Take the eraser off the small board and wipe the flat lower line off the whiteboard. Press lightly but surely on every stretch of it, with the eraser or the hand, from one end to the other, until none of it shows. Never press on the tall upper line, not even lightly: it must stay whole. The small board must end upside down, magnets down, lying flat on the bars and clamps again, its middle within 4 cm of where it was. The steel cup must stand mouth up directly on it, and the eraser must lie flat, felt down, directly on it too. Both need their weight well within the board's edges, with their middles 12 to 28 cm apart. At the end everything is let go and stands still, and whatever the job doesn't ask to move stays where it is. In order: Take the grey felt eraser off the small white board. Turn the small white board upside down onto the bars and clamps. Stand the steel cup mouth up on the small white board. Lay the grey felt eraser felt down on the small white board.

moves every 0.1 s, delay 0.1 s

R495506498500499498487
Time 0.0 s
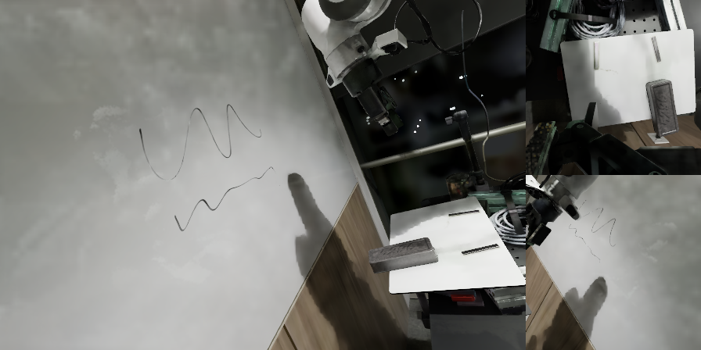C510 R565537389513596477445488418089e646434334

R489513496500498497487
R477527491499496494489
R466538488499494491500
R458546486498493489500
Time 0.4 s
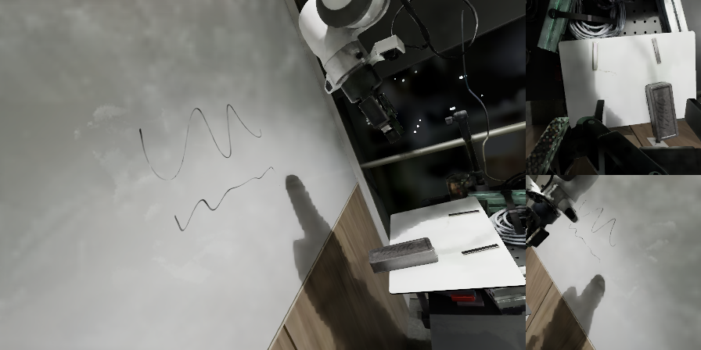C510 R563540388517596477447489416076e642433337

R453550486498493487500
R451551487498494487500
R450551488498494487500
R450551488498494487500
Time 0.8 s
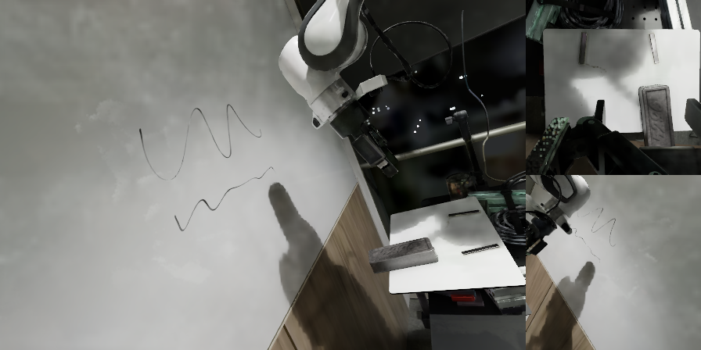C510 R552554382530593478454494411076e624431346

R450550489498494487500
R452549490498494488500
R454547492499494488500
R463537495500496490500
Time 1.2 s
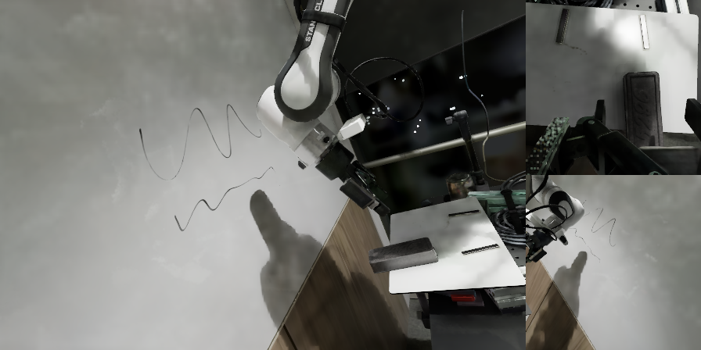C510 R540569377542588478460496408076e601436355

R472527498500497492500
R483513501501499494500
R491503504501499496500
R496496504502500497500
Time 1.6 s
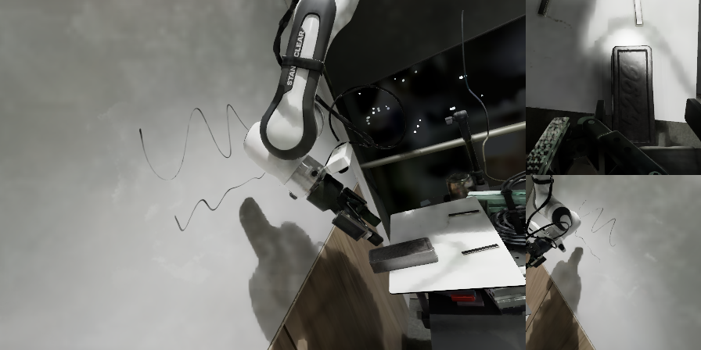C510 R532579375548585478463497407076e587442360

R499494504
R500494503
R501495502
R500496501
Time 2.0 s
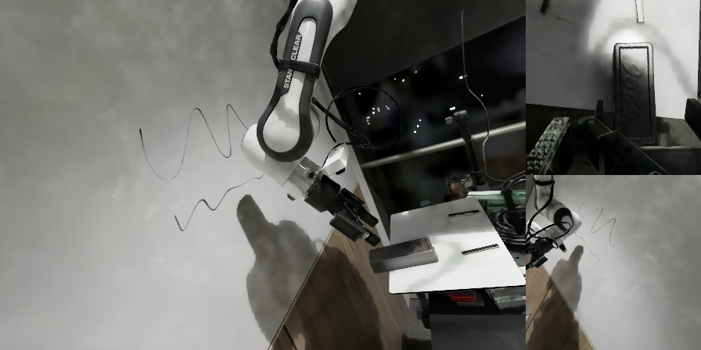C510 R531578376549584479463498407076e586443360

R500497500
hold
hold
hold
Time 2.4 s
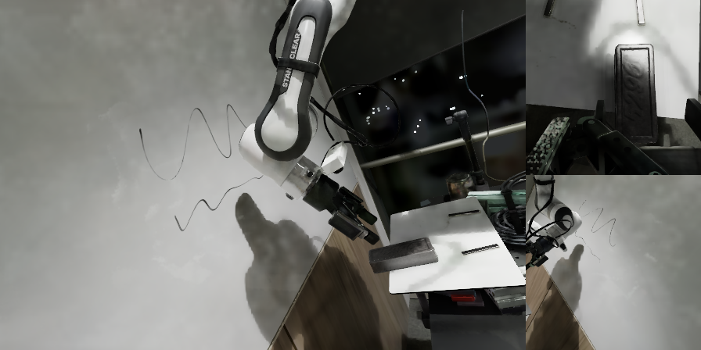C510 R531577376550584480463500407076e586443360

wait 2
R504508499
R507515498
R514529495
R518542493
R517546494
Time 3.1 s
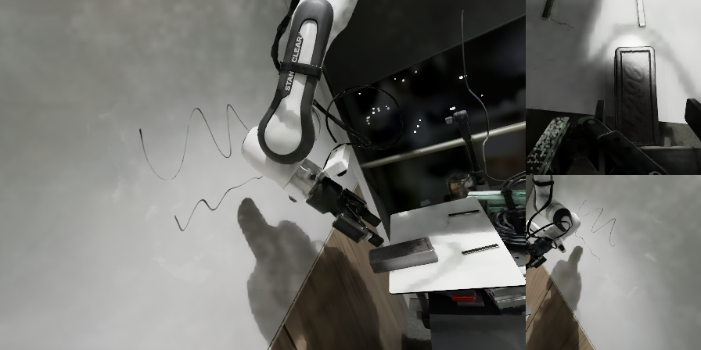C510 R533580375551583480463500407076e585444360

R515545495
R509535497
R505526498
R501516500
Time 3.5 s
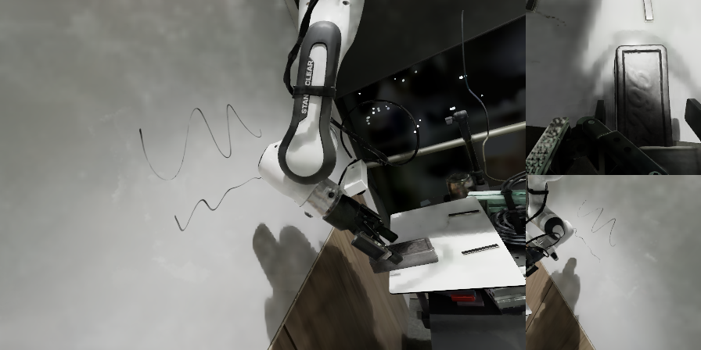C510 R538592374552583479463500407076e581447362

R500509500
R500506501501500503460
R500505501501500503460
R500505500501500503460
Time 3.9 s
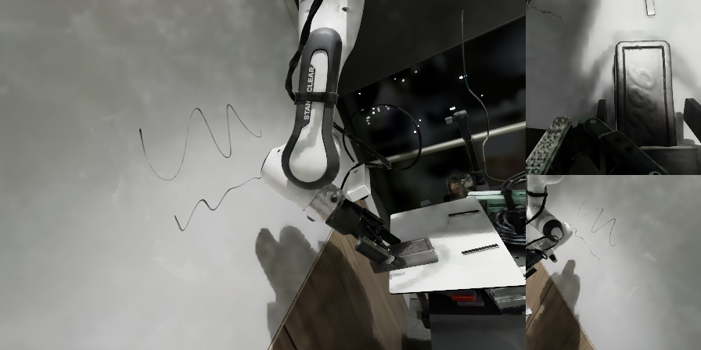C510 R538594374552583479463500407069e580448362

R501504500501500502460
R502503500500500502460
R502503500500500501460
R502492500500500501460
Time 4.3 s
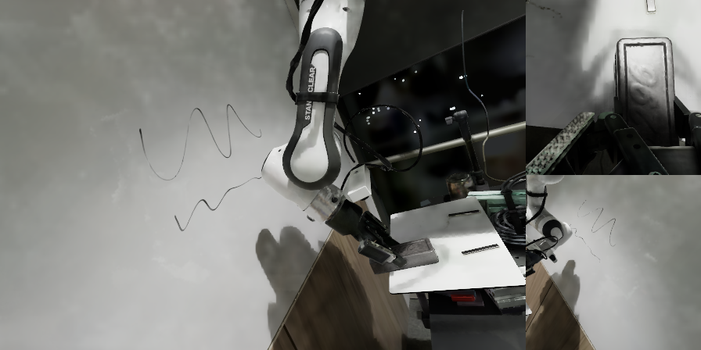C510 R537594374551584480463500407047e580448362

R502481500500500501460
R500463504503498501490
R497446509506496502490
R492440522515490505490
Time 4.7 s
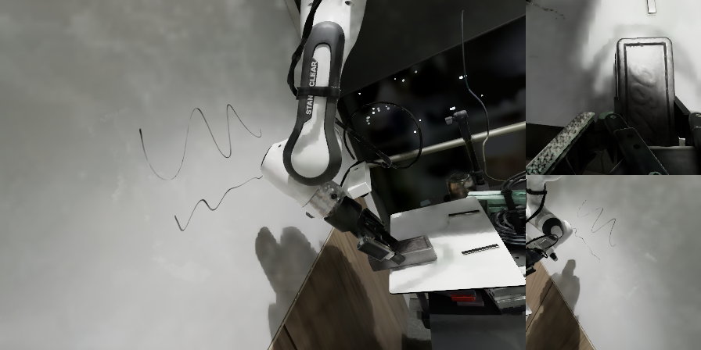C510 R537591375549585482464501407047e583446361

R488440533523485507490
R486446540529481509490
R484452543532480511490
R483457545533479512490
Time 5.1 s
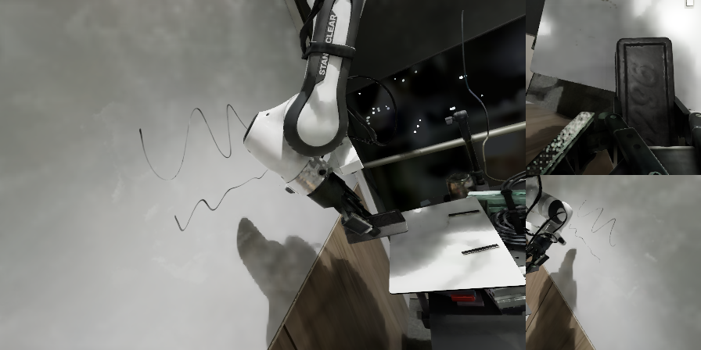C510 R531576386543589511480522405047e592439355

R483459547532479512490
R483460548532479512490
R482459550532479512490
R481459550533479512490
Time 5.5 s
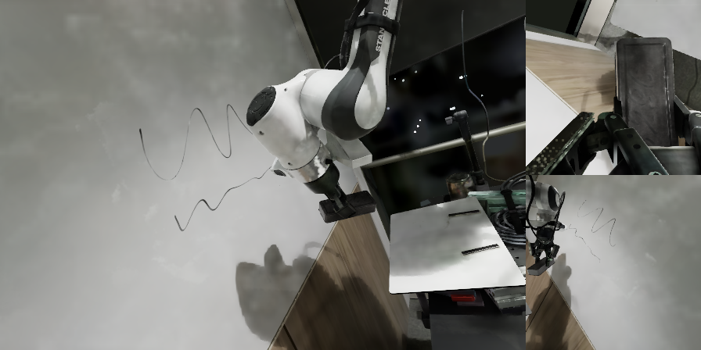C510 R525566398527584547496550413047e600435351

R481458550533479512490
R480457550533480513490
R479456550533480513490
R479455551533480513490
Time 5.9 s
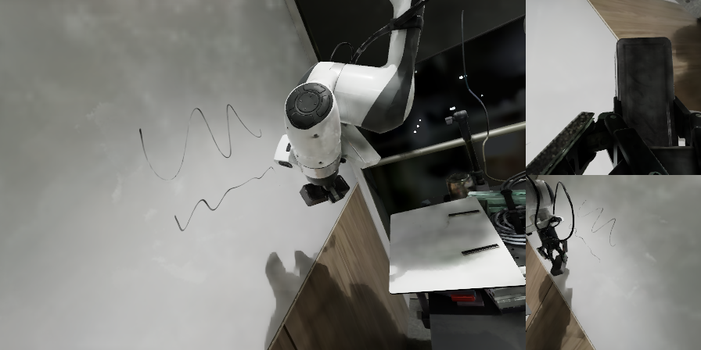C510 R518555415499560580508580440047e605434350

R479454553534480513490
R479451555534481513490
R478451556535481514490
R474457554531484513490
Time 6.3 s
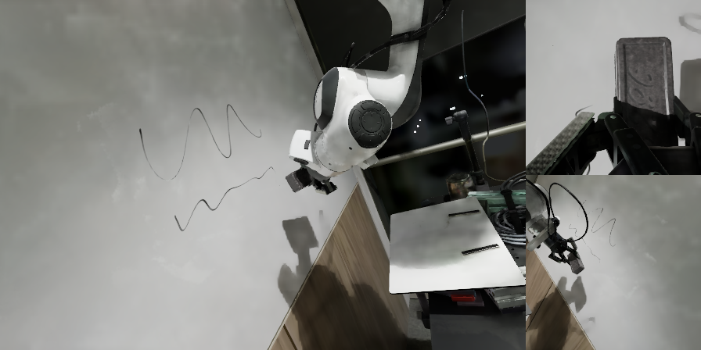C510 R511543428471529591508596472047e605434351

R470463551527486511490
R464474544519492508490
R459481540512497506490
R459484534508500504490
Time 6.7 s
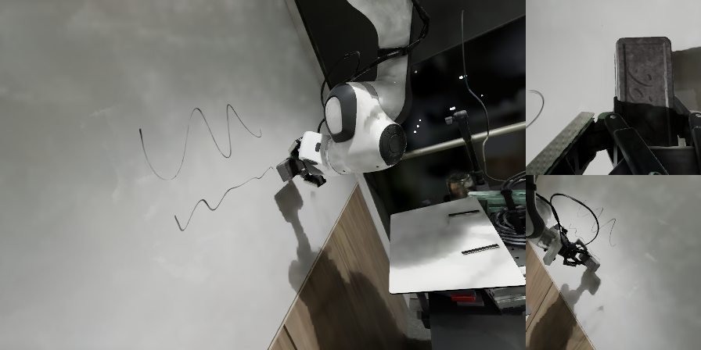C510 R505536440455505589502600495047e600436355

R462486530506501503490
R469488528505502503490
R475489526504502502490
R482489523504502502490
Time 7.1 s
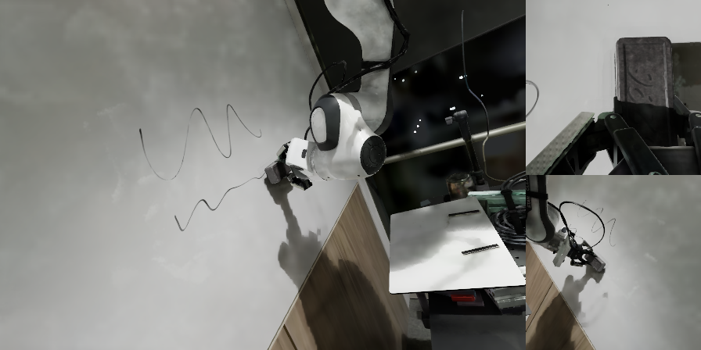C510 R497535444454502589500600498047e594438358

R487489520504502501490
R490489518503502501490
R492489516503502501490
R493489516503502501490
